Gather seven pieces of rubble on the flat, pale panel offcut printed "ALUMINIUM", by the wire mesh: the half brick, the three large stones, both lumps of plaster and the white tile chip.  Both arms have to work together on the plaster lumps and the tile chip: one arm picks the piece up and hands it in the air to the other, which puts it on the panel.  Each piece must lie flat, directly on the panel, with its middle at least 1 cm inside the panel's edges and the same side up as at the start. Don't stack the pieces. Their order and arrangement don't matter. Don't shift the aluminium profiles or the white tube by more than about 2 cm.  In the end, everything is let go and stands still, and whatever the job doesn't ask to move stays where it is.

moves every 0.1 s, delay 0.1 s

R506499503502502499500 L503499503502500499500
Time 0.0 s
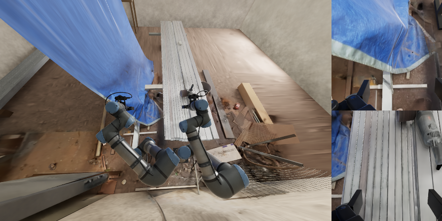C559 R560694379497587550600500507088 L415692368493586550599503510088

R513498507504505498500 L507498506504500499500
R532495515509512496500 L517495513509500497500
R545493520513518494500 L524493519513500496500
R563490525519525491500 L536489527520502493500
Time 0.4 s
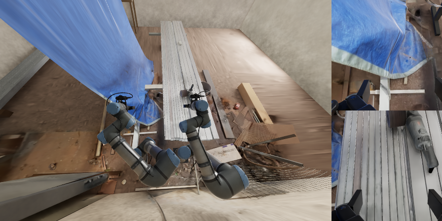C559 R570692383507581558600495494088 L420691372495581558600499510088

R571488526522528490500 L542487532524504491500
R576486522524531490500 L549484535527508489500
R575486517524531491500 L550483534527511489500
R571487510524531491500 L550483529526514490500
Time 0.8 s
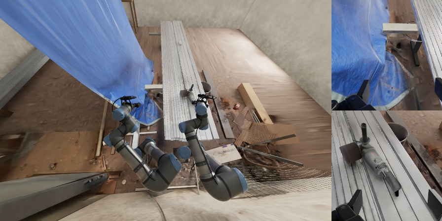C559 R592688391536563569592490461088 L434686382507562578599487501088

R569487505524531492500 L548484524525515490500
R563488496524531493500 L545486516523517492500
R561488490524531493500 L543488510522518493500
R555489481525531494500 L541490501520519495500
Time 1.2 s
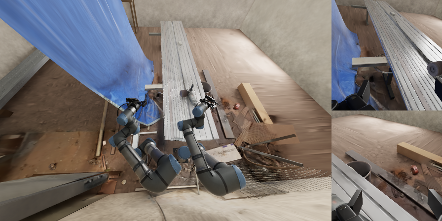C559 R620682392571533562565502424088 L453680391533530590594480473088

R552490477525531494500 L539491497518519496500
R546492470527530495500 L537494490517520499500
R542495466527529495500 L535496486516520501500
R536498460528528496500 L534500479515520503500
